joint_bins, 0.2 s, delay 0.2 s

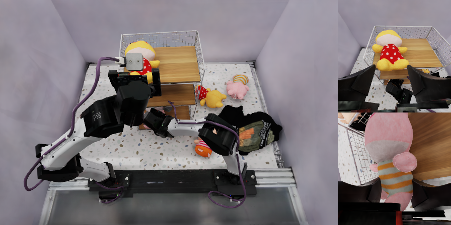R joints 61 118 75 -11 36 74, 297 95 49, 74 14 -66, -23 -87 -43, 63. L joints -68 79 110 -50 -67 -19, 247 102 489, 99 1 -13, 1 -100 3, 89. Camera -150 6 980, 47 0 -88, -1 -100 -1

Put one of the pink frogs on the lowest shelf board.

128 128 127 129 128 128 66 128 128 128 128 128 128 255
